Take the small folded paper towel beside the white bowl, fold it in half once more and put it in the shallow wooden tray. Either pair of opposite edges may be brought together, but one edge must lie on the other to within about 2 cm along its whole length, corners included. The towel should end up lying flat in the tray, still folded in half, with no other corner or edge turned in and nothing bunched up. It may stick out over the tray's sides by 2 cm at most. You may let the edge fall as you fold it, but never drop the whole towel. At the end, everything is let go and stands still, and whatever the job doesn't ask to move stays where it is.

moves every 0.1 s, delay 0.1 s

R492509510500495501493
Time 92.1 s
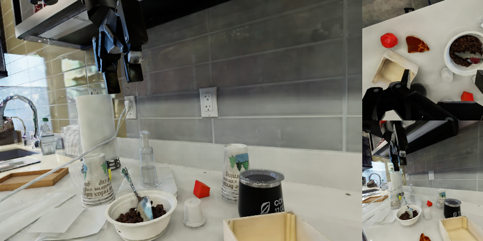C505 R478497334511599494441511580089e384432256

R485518519500489501493
R484519521500488502495
R480524526501486502491
R478526529502485503490
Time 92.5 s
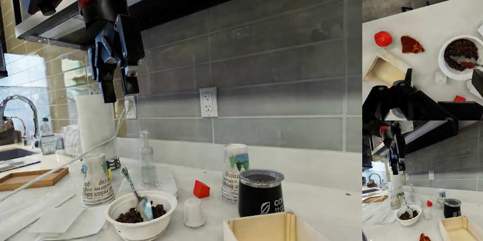C505 R474501338510599493435512575080e385431255

R476528532502483503493
R482521524502487502500
R481522525501487502490
R480524527502485503491
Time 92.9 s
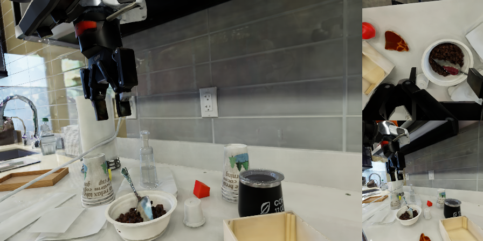C505 R468508346509599495424510564070e389429255

R477528531502483503493
R482522523501487503500
R482524523501487503491
R481525526502485503491
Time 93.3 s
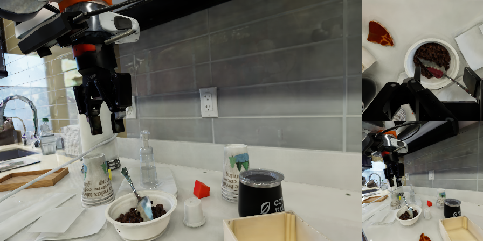C505 R463515353508600496416509553061e393427256

R478530530502483503494
R482523523501488503500
R482525523501487503490
R481527525501486503490
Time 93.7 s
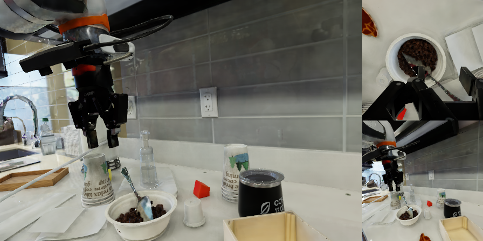C505 R458523359506600497409507540052e398425260

R478532528502483503493
R483525521501487503500
R483528521501487503491
R484528522501487504491
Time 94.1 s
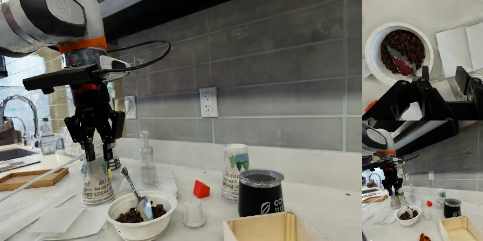C505 R453531366505600498404505527042e403422265

R483529523502486504493
R484527520501487503500
R486524517501489503493
R488520515501491503493
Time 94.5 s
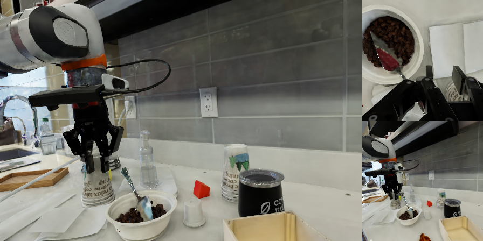C505 R449539371503600499401503514033e408420272

R490516513501493502495
R491512512502494502500
R492509511502495502500
R493508510502495502500
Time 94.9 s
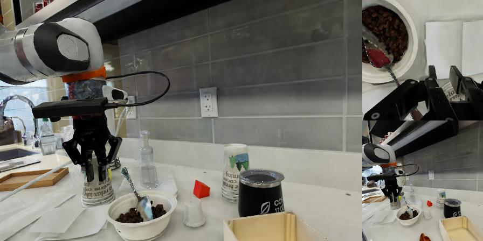C505 R446544373502600498400502507026e411419277

R493507510502495502500
R493507510501496502500
R494506509501496502500
R495504508501497502500
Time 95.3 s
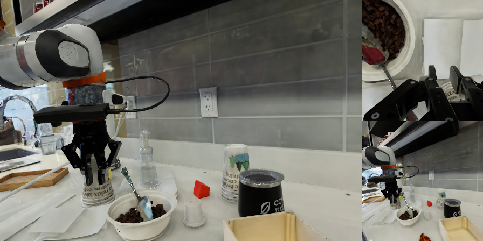C505 R445546375501600499400501503026e412418280

R496501508
R497499508
R497498508
R497497508
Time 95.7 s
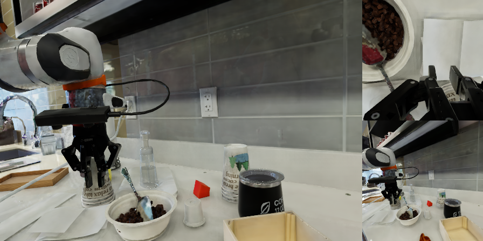C505 R445547375501600498400501501026e413418281

R498498506
R498499504
hold
hold
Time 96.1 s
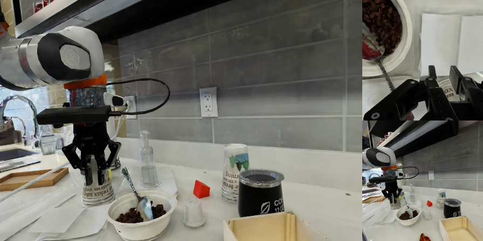C505 R444547377500600500400500501026e413418281

hold
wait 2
R502508497501500493500
R504517494500500486500
R507526490500501479500
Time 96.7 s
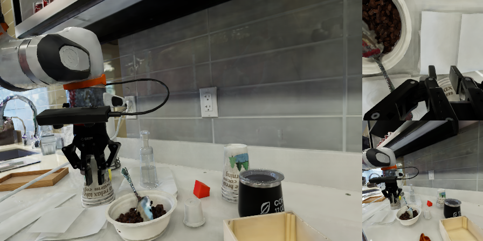C505 R444547378502600500400502500026e412418282

R509530486499502476500
R511532485500502476500
R513531487500502477500
R512522490500502484500
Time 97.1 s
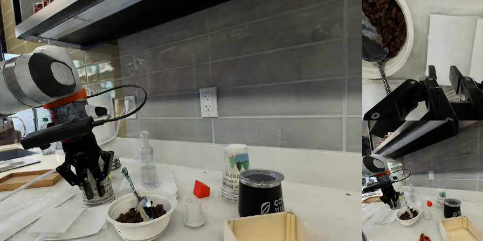C505 R445556376524597500403524499026e410418287

R511520492501502491500
R511517494501502495500
R512517494501502497500
R510516494
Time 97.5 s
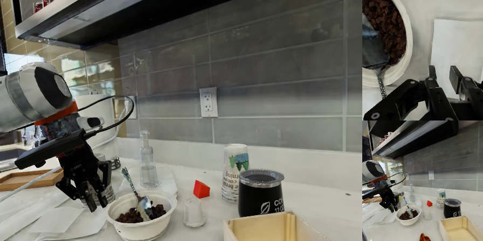C505 R447562374532595500405532500026e411419292

R509514495
R508512496
R508511497
R507509497
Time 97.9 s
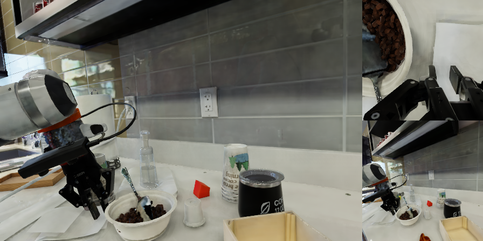C505 R448566374532595499405532500026e414419296

R506507498
R506505499
R506504499
R506504499
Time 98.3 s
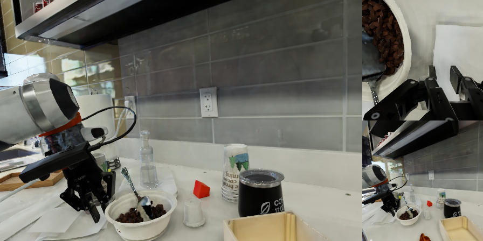C505 R449567373533595500405533500026e416419298

R506504499
R506504498
R505504498500501499474
R505504498500501499474
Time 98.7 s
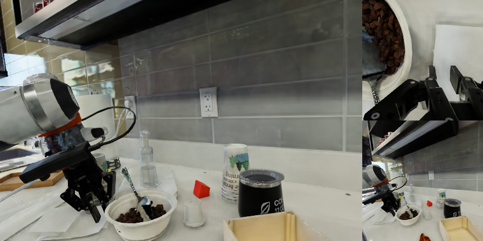C505 R449567374533594500406533500025e416419298

R505504497500501499477
R505503497500501499487
R503502498
R502500499
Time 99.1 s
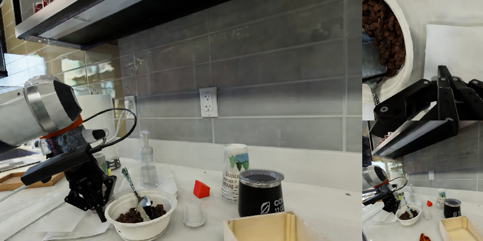C505 R450568373533594500406533501000e417419299

hold
hold
hold
hold
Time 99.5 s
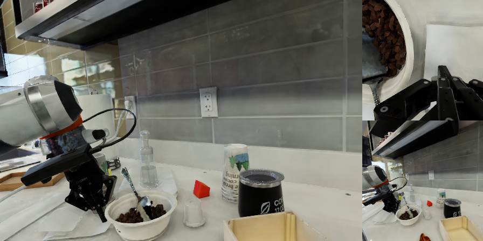C505 R450568373534594500406534501000e417419299

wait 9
R499501499
R498501499
R493501499
R489501499
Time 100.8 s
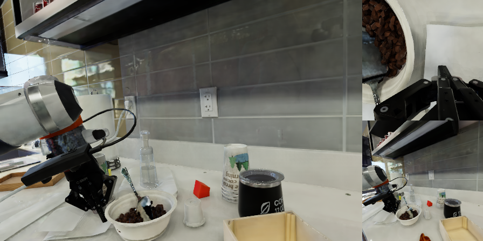C505 R450568373534594500406534501000e417419299

R488501499
R486501499
R483501499
R481501499
R481501499
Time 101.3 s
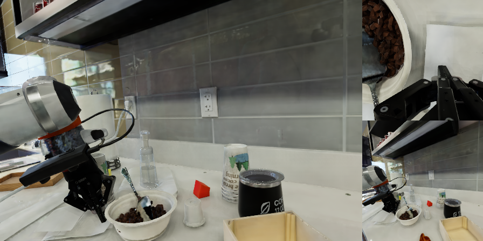C505 R449568373535594499406535501000e417419299

R480502499
R479502499
R481502499
R482502499
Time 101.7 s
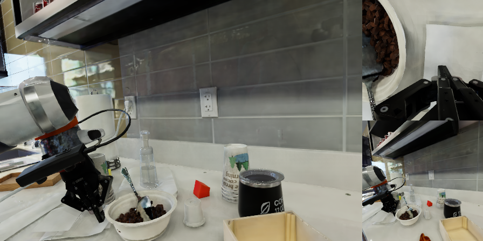C505 R448568373535594499406535501000e417419299

R484502499
R484502499
R485501499
R486502498
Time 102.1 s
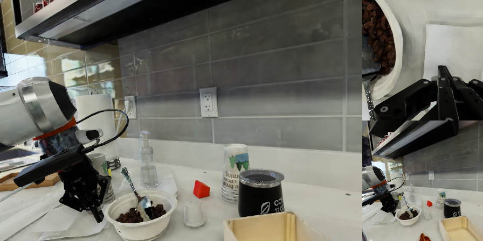C505 R447568374535594500406535501000e416419299

R488502498
R489502498
R490502497
R492501497
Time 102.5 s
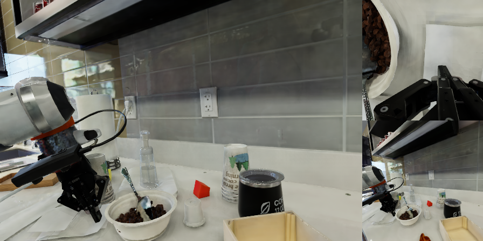C505 R445568374535594500406535501000e416419299

R492501497
R493501497
R493501497
R494501497
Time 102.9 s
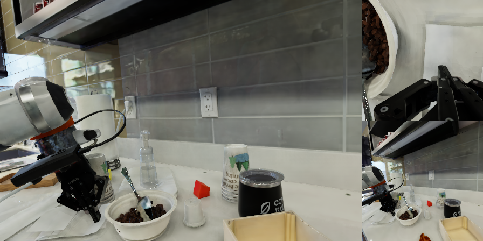C505 R445568374535594500406535501000e416419299

R494501497
R495501497
R495501497
R496501497
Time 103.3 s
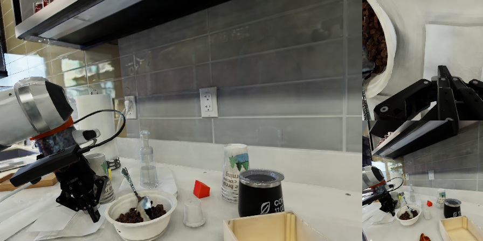C505 R444568374534594500406534501000e416419299

R496501497
R496501497
R496501497
R496501497
R497501497
R498501497
R498501497
R498501497
R498501497
R498501497
R499501497
R499501497
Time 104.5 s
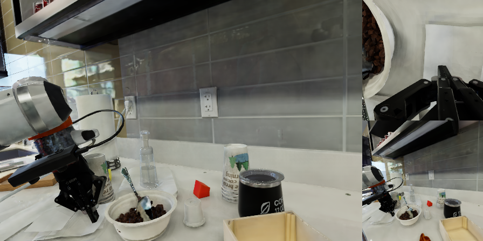C505 R443568374534594500406534502000e415419299

R499501497
R500501498
R500501498
R500501498
R500501498
R500501498
R500501498
R500501498
R500501498
R500501498
R500497498
R501493498500500502500
R503490499500499505519
R508486500500499507519
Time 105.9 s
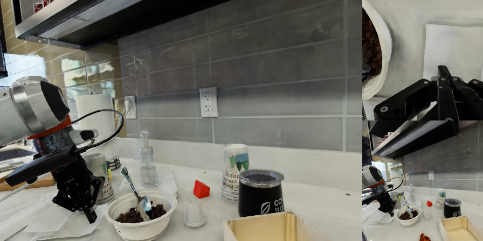C505 R442568373532595499405532502002e415419298

R513487501501499508516
R517489502502498508507
R519493504502498506500
R519495507503498504500
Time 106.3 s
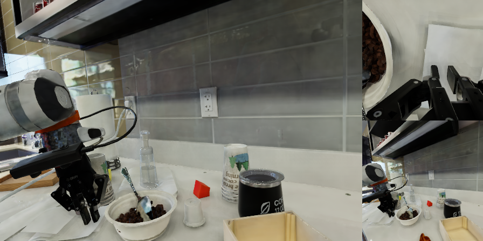C505 R443567371523597497403523503020e414419295

R515495509503498502500
R511498509503498501500
R509501510
R508501510
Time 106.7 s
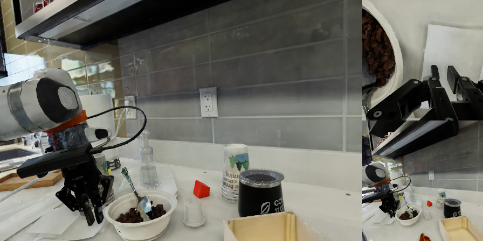C505 R445568370521598498402521502020e415419295

R509502510
R509503510
R509503510
R509503510
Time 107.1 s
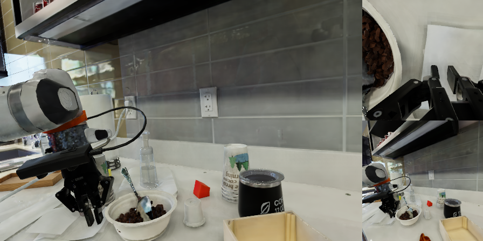C505 R445568370520598498402520502020e415419295

R509503510
R509503510
R509503510501499500481
R509503510501499500481
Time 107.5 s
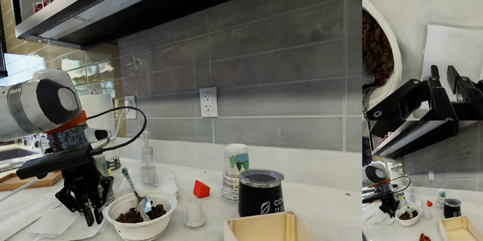C505 R445568370521598498402521502018e415419295

R509503509501499500484
R510502509501499499494
R511500509
R510500509
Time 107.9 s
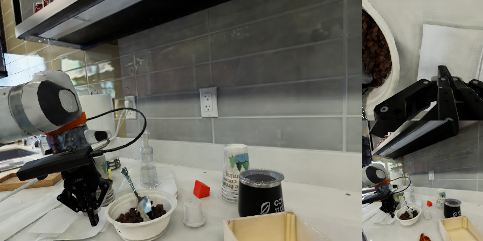C505 R445569370520598499402520501000e416419296

R510500509
R510500509
R510500509
R510500509
R510500509
R510500509
R510500509
R510500509
R510500509
R510500509
R510500509
R510500509
R510500509
R510500509
R510500509
R510500509
R510500509
R510500509
R507501508
R503501508
R500501508
R497501508
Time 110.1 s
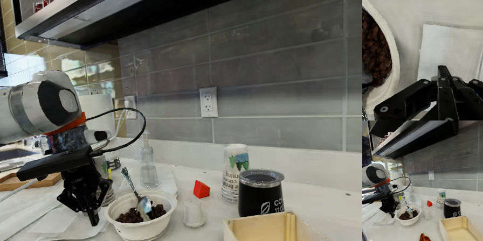C505 R445569371521598499402521501000e416419296

R496501508
R493501508
R490501508
R490501507
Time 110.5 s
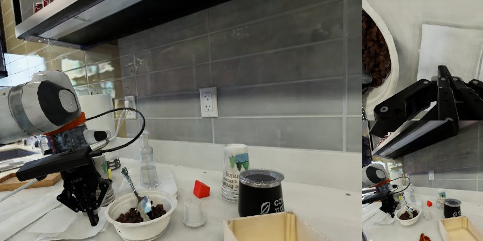C505 R444569371521598499402521502000e416419296

R490501507
R490501506
R491501506
R491501506
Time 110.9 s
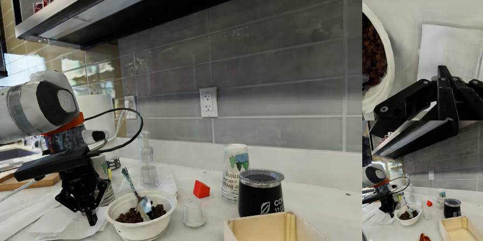C505 R443569371521598499402521502000e415419296

R492501506
R492501506
R492501506
R493501506
R493501506
R493501506
R493501506
R493501505
R493501505
R493501506
R493501505
R492500505
R492500505
R491499505
R491499505
R492499505
R492498505
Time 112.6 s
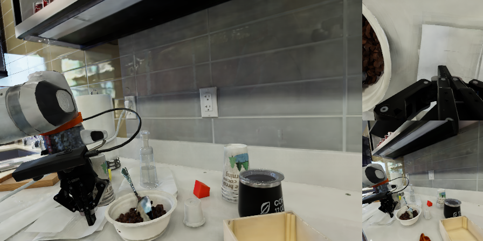C505 R442569371521598499402521501000e415419296

R493495505
R494491505
R494486504
R496482504
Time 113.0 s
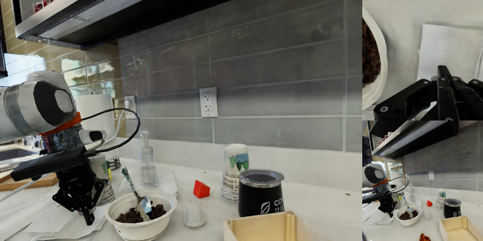C505 R441569372520598500402520502000e415419296

R506482502500501500514
R515483501500502499510
R518485501500502499507
R519487501500501499507
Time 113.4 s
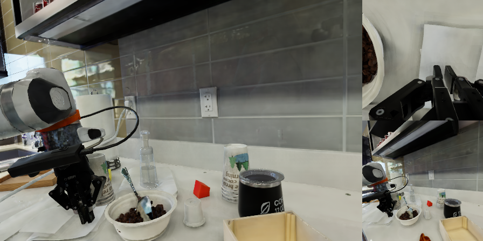C505 R440567371519598499402519504011e414418294

R518488501500501499510
R518488501500501499506
R518489501500501499500
R516489502
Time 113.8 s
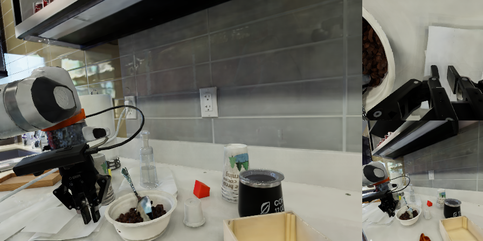C505 R443567371518598498402518506020e414418294

R513491502
R511494503
R510494503
R509494504
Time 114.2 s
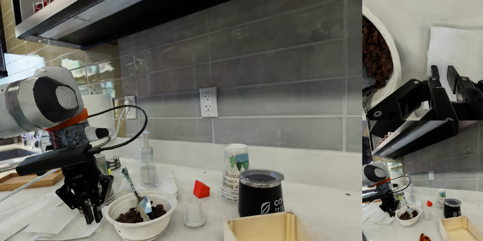C505 R445567370518598498402518507019e415418294

R509494504
R509493504
R509493504
R509493504
R508493505
R507494505
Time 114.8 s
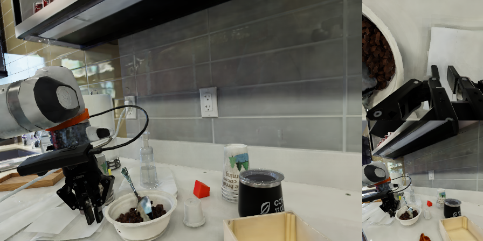C505 R445567370518598498402518507019e415418294

R505494504
R503496502
R502497500
R501498499
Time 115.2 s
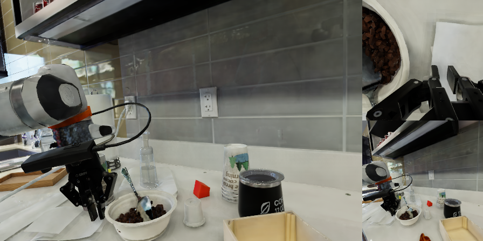C505 R447566372519598499402519506019e415418294

hold
hold
hold
hold
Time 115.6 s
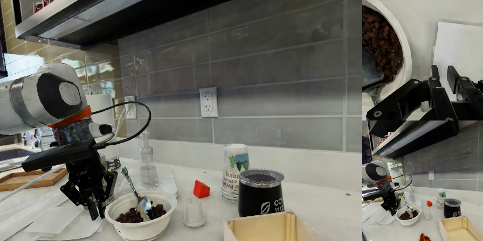C505 R447565371519598498402519506019e414418293

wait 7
R502502497500504498500
R505502495500506497500
R506502496500506497500
R505503496500505498500
R504503497500503499500
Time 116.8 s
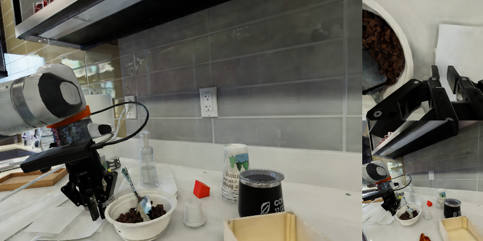C505 R448565371522598498403522509019e414418293

R502505498
R501507498
R500509498
R499510499
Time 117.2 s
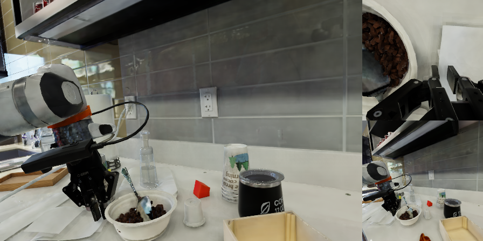C505 R449565370523597497403523510019e414418294

R498511500
R498511501
R497510502
R497509503
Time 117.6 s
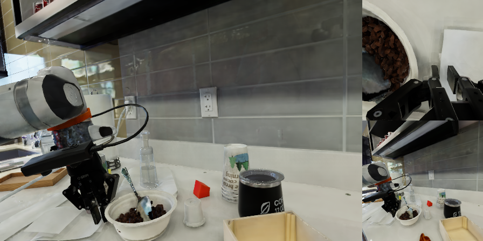C505 R450567369523597496403524510019e415418294

R497508504
R497507505
R497507505502501501481
R497506505503501501481
